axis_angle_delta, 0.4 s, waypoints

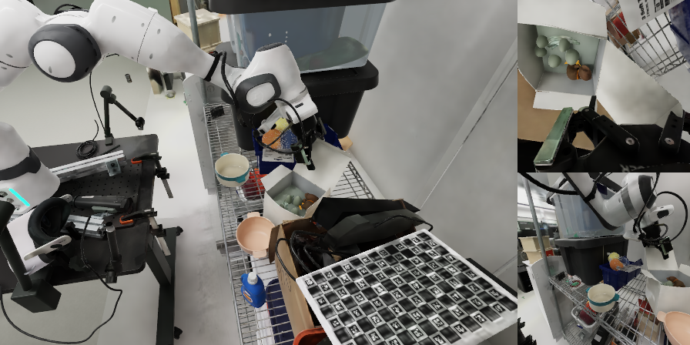R 869 -87 198, 40 -26 -88, 62 78 5, 84. Camera 613 -675 776, 9 69 -72, 99 -13 0

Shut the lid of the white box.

position: -5.4 -3.0 2.5; rotation: 0.78 0.49 -0.38 1.2; gripper: 8.4
